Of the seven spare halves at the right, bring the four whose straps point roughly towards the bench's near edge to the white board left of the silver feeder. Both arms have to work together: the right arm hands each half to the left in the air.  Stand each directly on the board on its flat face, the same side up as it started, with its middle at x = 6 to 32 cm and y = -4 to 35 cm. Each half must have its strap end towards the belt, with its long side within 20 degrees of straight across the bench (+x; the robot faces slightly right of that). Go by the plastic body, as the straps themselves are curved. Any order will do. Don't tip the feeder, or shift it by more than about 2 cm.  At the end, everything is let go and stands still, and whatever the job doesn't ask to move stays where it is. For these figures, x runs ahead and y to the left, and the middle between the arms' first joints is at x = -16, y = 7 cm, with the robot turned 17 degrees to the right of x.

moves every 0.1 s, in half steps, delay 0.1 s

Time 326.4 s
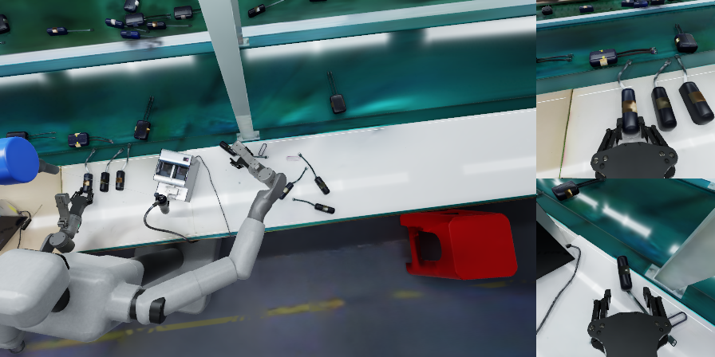C581 R464836329446566552568499573057e473771222 L302847293501550587600500499027e281787163

hold
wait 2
R492516506 L500508500
R483530512498500501500 L500518500
R473546518 L500518500
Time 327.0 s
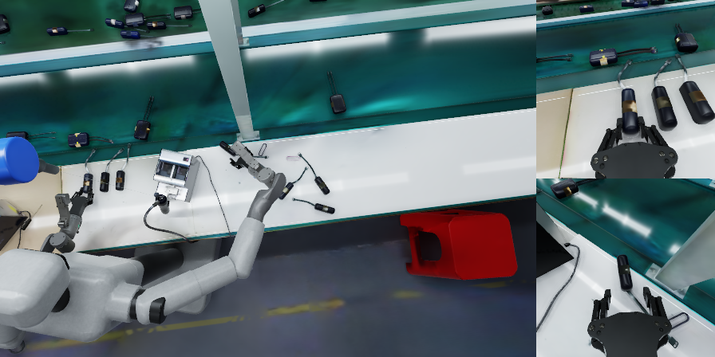C581 R463839329446567551568499573057e472771224 L302848293500550587600500499027e281787163

R468552527498498501500 L501512502
R472548526 L503504501500502500516
R477534523 L503502501500502500516
R490518513500502500460 L503502501499500498514
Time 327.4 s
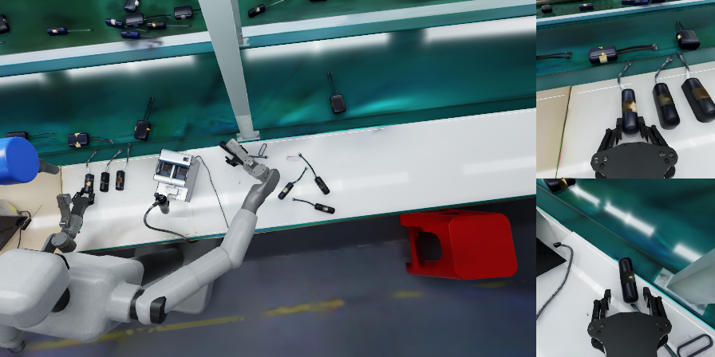C581 R457849333445567550567500574057e466775231 L302850293501550587600500499033e281788163

R495508509500500500460
R500502504500500500460 Le487500506
R499498503500500500473 Le486498504
R500498500500500500473
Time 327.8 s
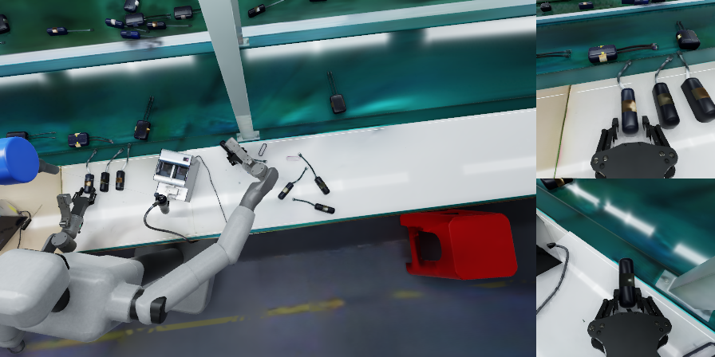C581 R456851335445567550567501574027e463775234 L302850293501550586600500499042e280788164

R503498501500502500473
hold
hold
hold
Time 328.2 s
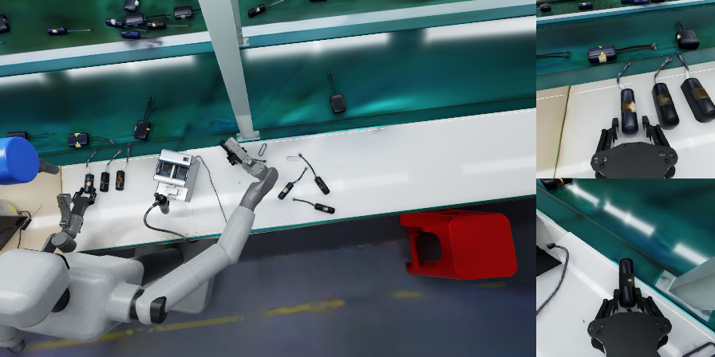C581 R456851335445567550568500574027e463775234 L302850293501550586600500499042e280788164

hold
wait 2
R500486500 L501482506501502502500
R500472500 L500464511501504502500
R497446499502496499490 L508438534503516503500
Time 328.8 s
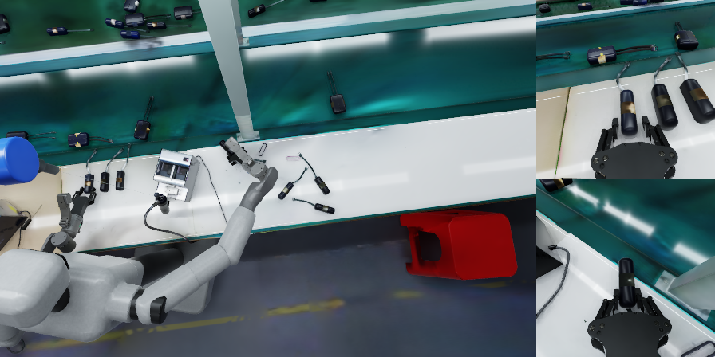C581 R456849335445567550568501573027e465775232 L303848294502550586600500498042e278788165

R493430499504494498490 L515424553507528506500
R486410498507490497490 L528412573513540510500
R481402496507488497490 L540412581514550511500
R473400494509486496490 L549416577515552513500
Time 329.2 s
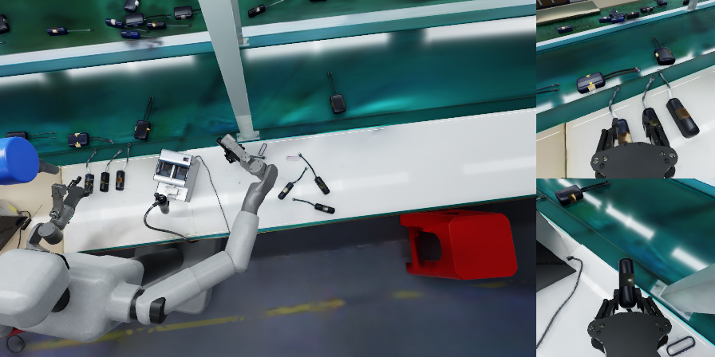C581 R454834334444567549565498576027e471771227 L308835304520547586597504475042e268789173

R465396496511482495490 L552422573516552512500
R456400493513480494490 L560430561514552511500
R451404493515480494490 L560432557515552513500
R441414489515476494490 L570432550515552513508
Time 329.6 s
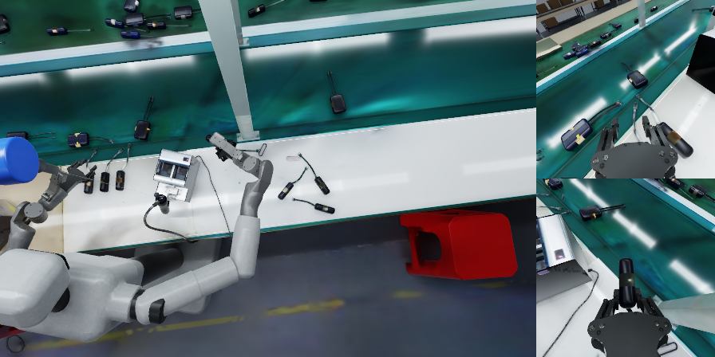C581 R447815332440565547555490583027e476765223 L321820317549542577580515441042e254790194

R432420489516474493490 L576434543514552511508e468492621
R421430489519474494490 L583434535514552511505e484490621
R416438487519474494490 L586432532514552511500
R408452486516474493490 L597432522514552511500
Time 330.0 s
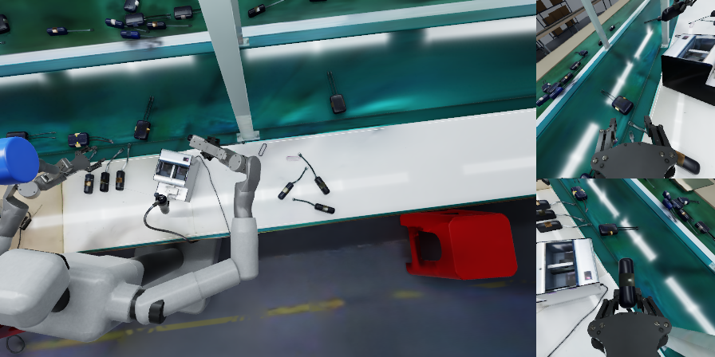C581 R432800330435563543539478589027e477762222 L337807324572541557550526418049e248788218

R404460486518472492490 L602430518516552511500
R397476484516472493490 L615432508516552511500
R394486483516474493490 L622434503515550509500
R406496485515478494490 L613444494511540506500
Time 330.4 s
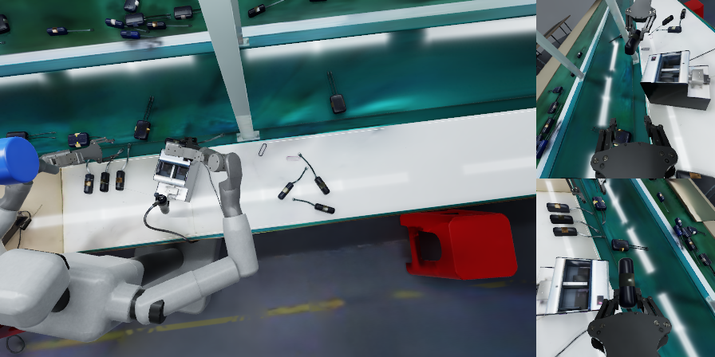C581 R414794327431562539521466592027e476763224 L359795326585543530514537408049e254786243

R418502488512480497490 L596456490509530505500
R442506493508486499490 L571476488504522505500
R458506494505490498490 L551484491503514503500
R479502496 L524494496501506502500
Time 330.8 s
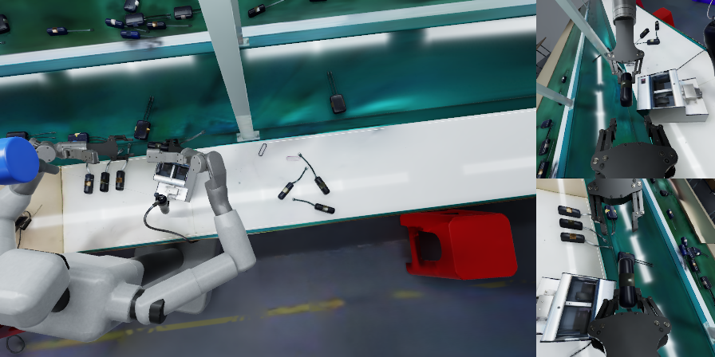C581 R400795325429561535509459591027e474765227 L376788324588545515494542409049e265785258

R490500498 L509498496
hold
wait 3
L514508502
L527516506
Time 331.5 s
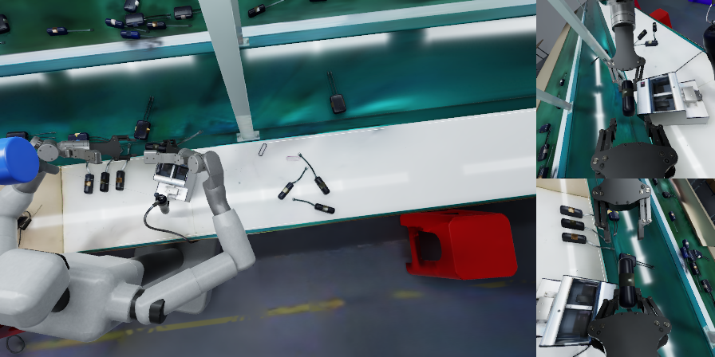C581 R398795324429561534508458591027e473765228 L379788323588546514492542410049e267785260

L541522508
L551526510
L547522508
L537518503
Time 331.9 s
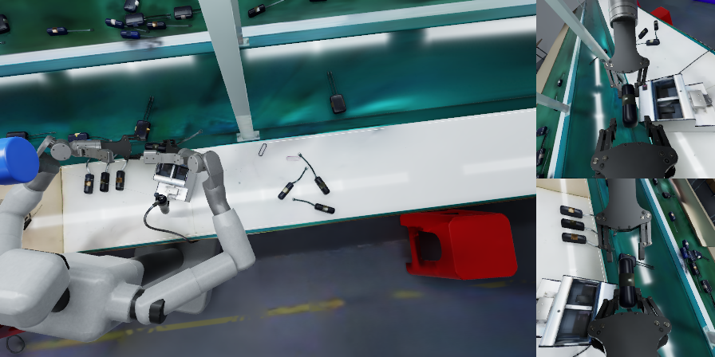C581 R398795324429561534508458591027e473765228 L387793325588546514492542409049e273786263

L521510504499502498460
L510504502499502498460
L503500503500500500462
L502500499500500500473
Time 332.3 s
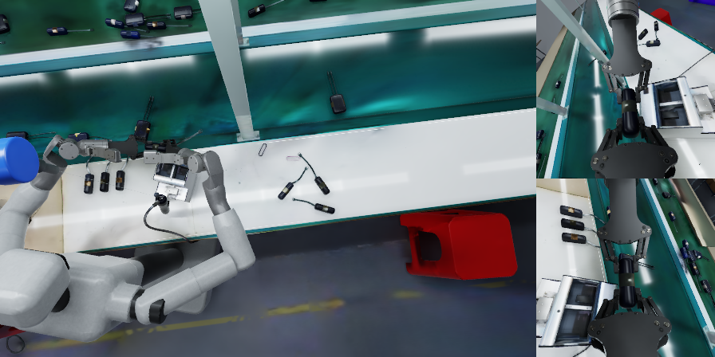C581 R398795324429561534508458591027e473765228 L391795326588545513492541409027e276787264

L502500499500500500473
L502500499500500500473
R500500500500500500524
R500498500500500500524
R505496498500502500520 L478500501499496498490
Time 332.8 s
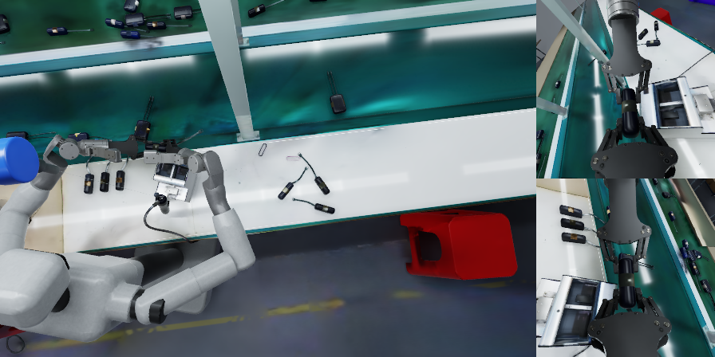C581 R398795325429561534508458590037e473765227 L391795326588546513492541409027e276787263

R509492496500502500505 L455498502498490496490
R521486493498504501500 L417504506497482497490
R528484490498506501500 L395508505496478495490
R537480490500508500500 L368520508493470494490
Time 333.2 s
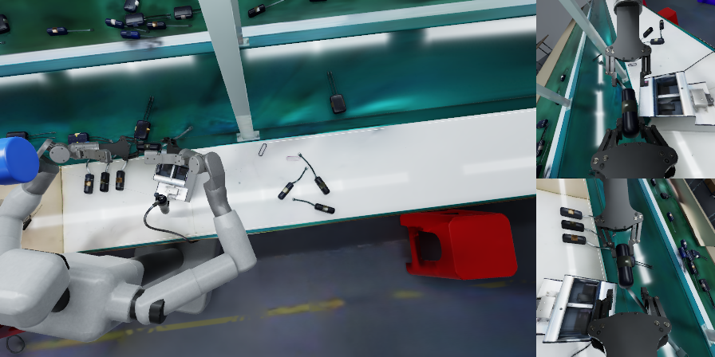C581 R400792324429560535509458590050e475764226 L380795326588544519500540408027e268788257

R542480490499510498500 L354526506491464495490
R545480493499512498500 L350536501491460495490
R545480493500512500500 L350540497490456493490e434494372
R548482494500514500500e520476467 L352550487488454492490e452494362
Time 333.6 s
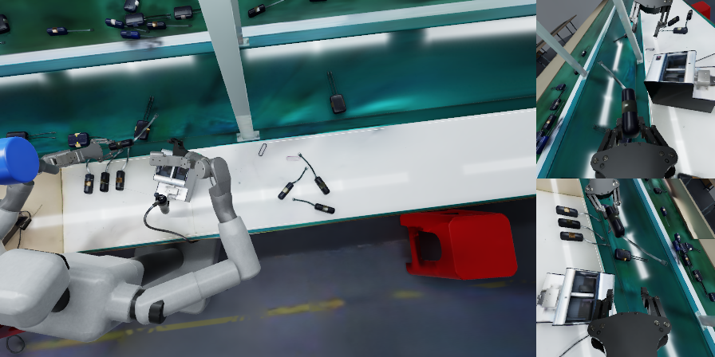C581 R407787322431561540515458589050e478761221 L351799328582541540527534410027e252786236

R549482496499516498500e519476468 L353556484487450490490
R549482498499516498500 L356564476488448492490
R548482499500516500500 L361568468487444490490
R549488498499516498500 L372572454484442489490
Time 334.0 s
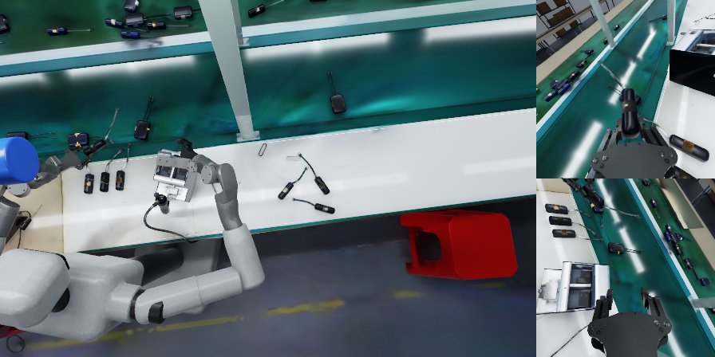C581 R417783321436560547524458587050e481757215 L322810325566539564560524424027e247786209

R549488498497516499500 L381572448484442488490
R550488500498516501500 L394574438485442487490
R551492501500518500500 L405576433486440489490e586506379
R547498501499516498500 L424578418486440489490e598498386
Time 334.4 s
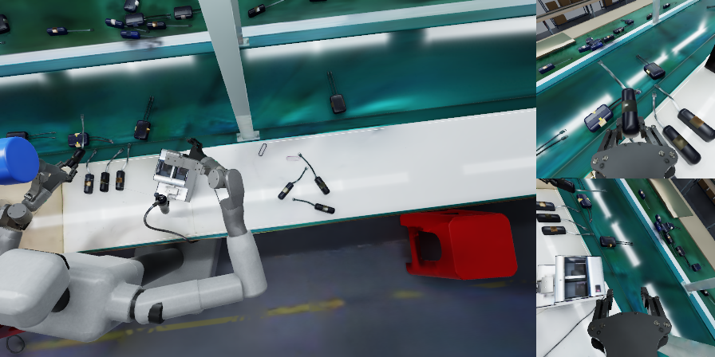C581 R426780322441560554534458584050e483754209 L298825315537542583588512454027e258787182

R539500500499512498500 L435580408485440487490
R529500502500510500500 L459578409486452489490
R522502501498508501500 L475572415490462491490
R513504499 L490554439495478493490
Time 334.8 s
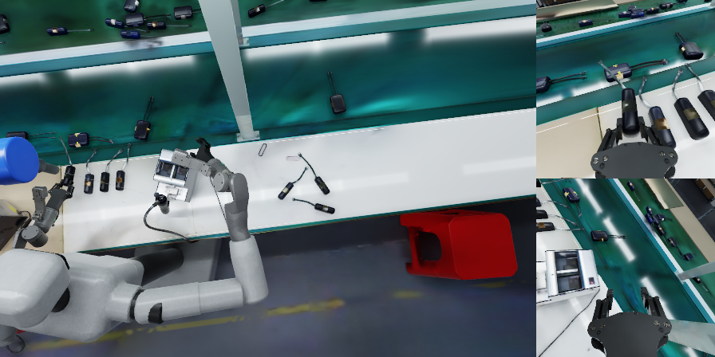C581 R433779322446560558540458581050e484752206 L286840298507548587600503491027e276785164

R506504499 L498546457496488495490
R505504498 L498532481
R504504498 L500528491
R504502498 L500518500e484502507
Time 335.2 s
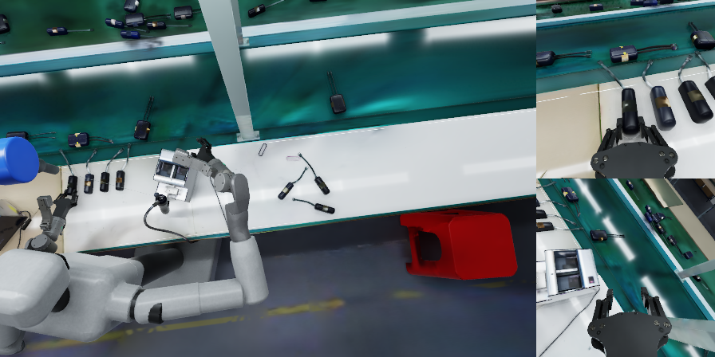C581 R433779322446561559541458581050e484752206 L286848291501550587600500499027e282783159

R504502498 L501512502e482500508
L501504502501502502516
L498500501500500500516
L498498501500500500514
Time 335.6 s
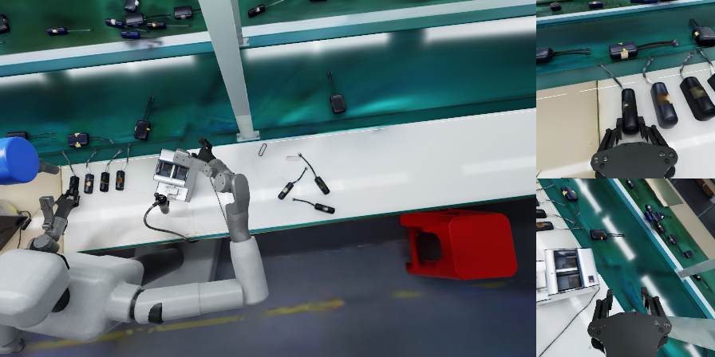C581 R434780322447561559541458581050e484752205 L286850291501550587600500499033e280783160

hold
hold
hold
L498480501503500501500
L499460503504500500500
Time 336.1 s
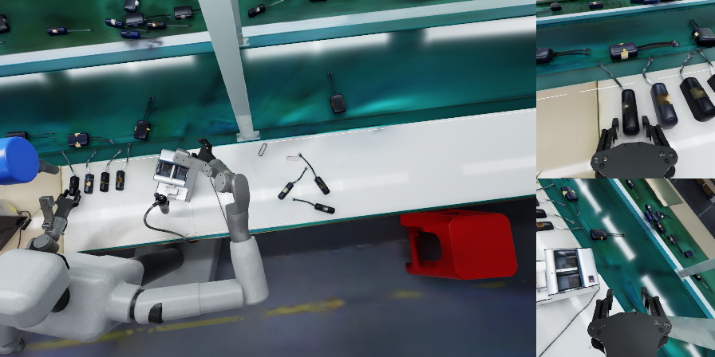C581 R434780322447561559541458581050e484752205 L286850291501550587600500499042e280783160

L498430510513500501500
L498408514520500500500
L498420514520500500500
L498442514515500500500
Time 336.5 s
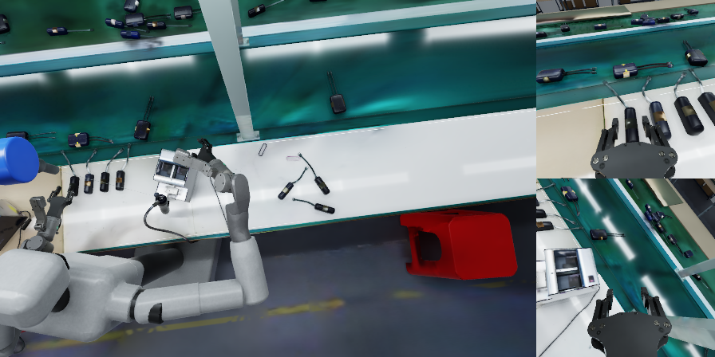C581 R434780322447561559541458581050e484752205 L285837293501542591600500499042e280780158

L499474507508500499500
L501490502e492496501
Le490496502
hold
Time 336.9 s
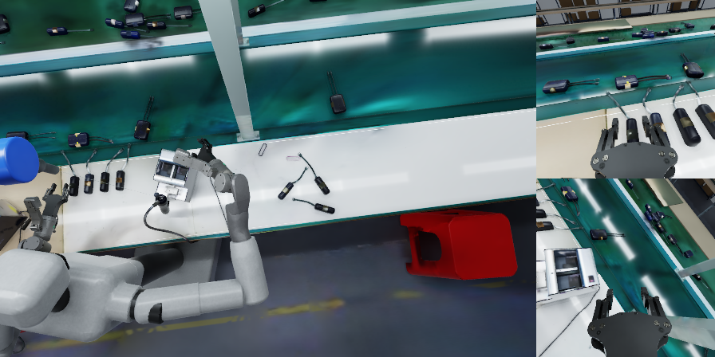C581 R434780322447561559541458581050e484752205 L285830295501536593600500499042e280778157

hold
hold
hold
hold
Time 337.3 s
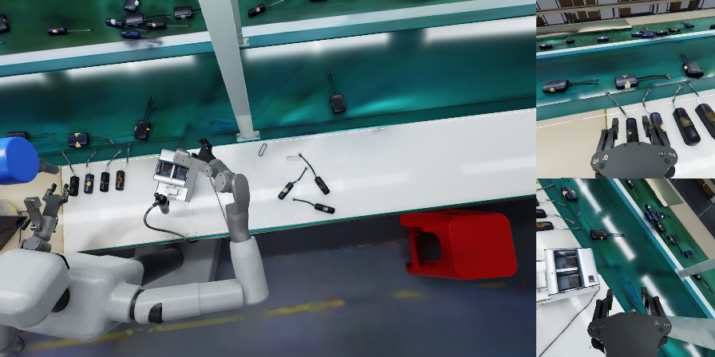C581 R434780322447561559541458581050e484752205 L285830295501536593600500499042e279778157

hold
hold
hold
hold
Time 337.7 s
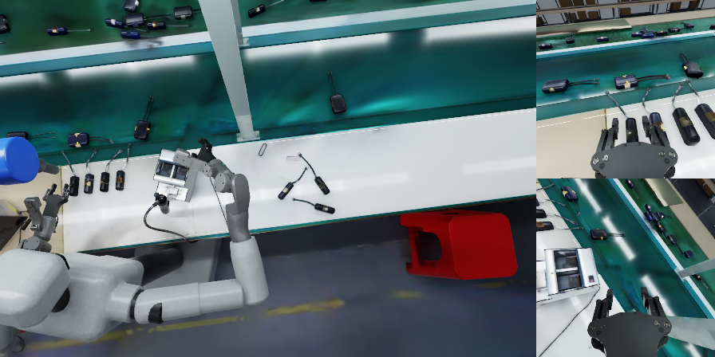C581 R434780322447561559541458581050e484752205 L285830295501536593600500499042e279778157

hold
hold
hold
hold
